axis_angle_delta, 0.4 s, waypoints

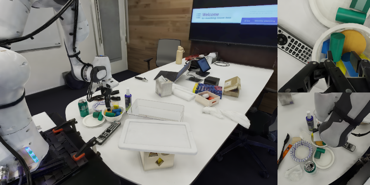R 480 163 102, 2 -1 -100, 62 79 0, 37. Camera 0 -570 635, 65 62 -44, 69 -73 -1

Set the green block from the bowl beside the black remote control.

position: -0.4 0.1 -4.5; rotation: 0.61 0.75 -0.24 1.1; gripper: 3.7
